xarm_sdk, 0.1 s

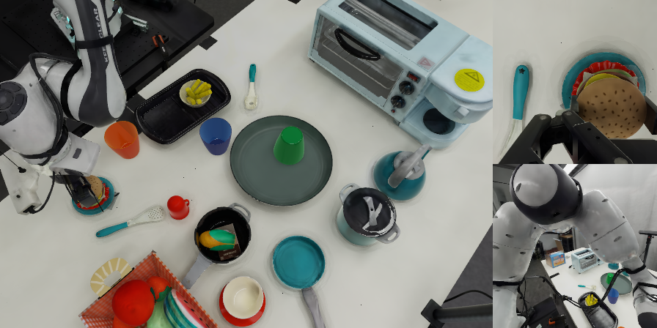R 404 -350 43, 0 0 -100, -96 27 0, 64. Camera 910 -370 857, -30 34 -89, 75 66 0
arm.set_servo_cartesian([404.2, -350.3, 42.8, 179.8, 0.0, -105.4])
arm.set_gripper_position(619)

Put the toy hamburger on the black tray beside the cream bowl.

arm.set_servo_cartesian([405.6, -351.1, 46.1, 180.0, -0.1, -105.5])
arm.set_gripper_position(231)
